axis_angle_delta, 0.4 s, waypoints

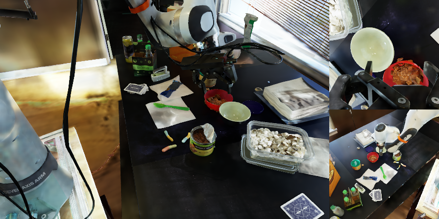R 614 3 126, 15 -27 -95, -46 83 -31, 88. Camera 148 -411 553, 39 66 -64, 85 -53 -3

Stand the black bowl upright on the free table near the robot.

position: 0.7 -0.6 -2.3; rotation: -0.20 0.84 0.51 0.1; gripper: 4.8
